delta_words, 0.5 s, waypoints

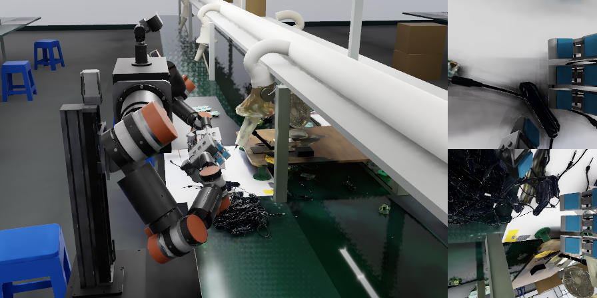R -34 724 1707, 62 76 18, -23 40 -89, 61, tips -100 -57 141, -113 -131 143, -88 -150 140, -61 -166 137. L -83 818 1995, 12 99 11, 60 1 -80, 27, tips -101 68 134, -94 107 131, -67 121 128, -38 131 120. Camera 838, 0 34 94, 100 0 0

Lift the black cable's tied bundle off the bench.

R right 0 open 3t500499500i500500500m500500500r500500500 L down 5 tipaway 0 open 3t500500500i500500500m500499500r500499499
